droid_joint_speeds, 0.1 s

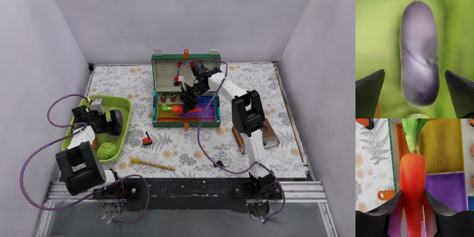R joints 27 130 111 -54 -48 -42, 376 7 95, -16 73 -66, 94 -8 -33, 27. L joints 25 75 35 -11 25 13, 296 372 70, 70 -14 -70, -2 -98 17, 94. Camera -209 11 972, 51 3 -86, 1 -100 -3

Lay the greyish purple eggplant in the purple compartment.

[0.01, 0.08, 0.00, 0.05, -0.01, -0.03, 0.99, 0.01, 0.01, 0.01, -0.01, 0.00, 0.01, 0.00]
